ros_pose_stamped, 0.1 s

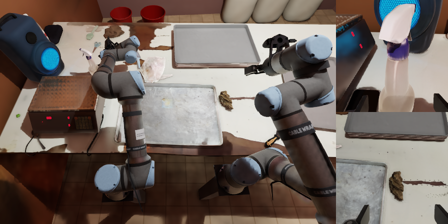R 373 -370 430, 50 -1 -86, 1 -100 1, 88. L 808 489 116, -11 90 -43, 99 12 0, 88. Camera -147 48 1024, 50 -3 -87, -5 -100 0
right_pose: {position: {x: 0.3728, y: -0.3697, z: 0.4295}, orientation: {x: 0.965, y: 0.005, z: 0.261, w: 0.005}}
right_gripper: {position: 0.0876}
left_pose: {position: {x: 0.8084, y: 0.4888, z: 0.1161}, orientation: {x: -0.560, y: -0.632, z: -0.356, w: 0.401}}
left_gripper: {position: 0.0876}

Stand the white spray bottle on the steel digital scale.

left_pose: {position: {x: 0.8015, y: 0.5364, z: 0.0968}, orientation: {x: -0.560, y: -0.631, z: -0.356, w: 0.401}}
